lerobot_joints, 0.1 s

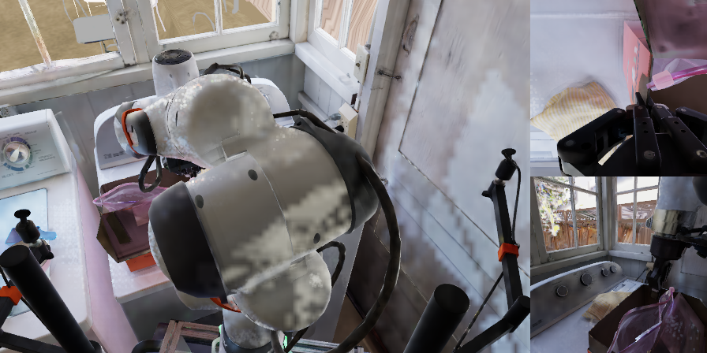R joints 26 -40 11 -161 6 129 -1, 293 205 222, 12 5 -99, -52 86 -2, 4. Camera -377 -92 892, 72 13 -68, 17 -99 0
{"j1.pos": 25.8, "j2.pos": -39.9, "j3.pos": 10.6, "j4.pos": -161.0, "j5.pos": 5.6, "j6.pos": 129.4, "j7.pos": -1.3, "grip.pos": 4}

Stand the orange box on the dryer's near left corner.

{"j1.pos": 26.0, "j2.pos": -38.2, "j3.pos": 9.7, "j4.pos": -163.0, "j5.pos": 6.5, "j6.pos": 134.7, "j7.pos": -2.5, "grip.pos": 0}
